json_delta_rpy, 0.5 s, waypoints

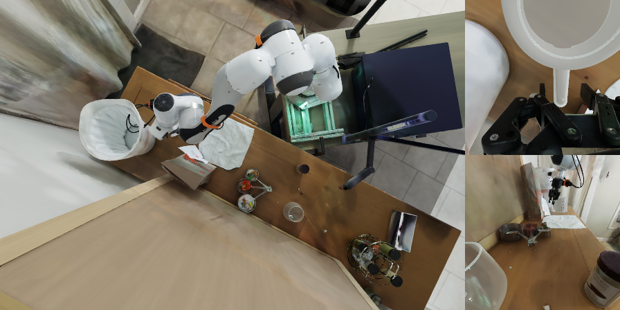R 639 149 81, 13 22 -97, -99 5 -12, 55. Camera 393 327 1368, 0 -4 -100, -99 14 0

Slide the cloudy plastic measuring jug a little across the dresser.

{"arm": {"position": {"x": 1.2, "y": -1.5, "z": -0.9}, "rotation": {"roll": -0.2, "pitch": 0.2, "yaw": 0.0}, "grip": 0.62}}
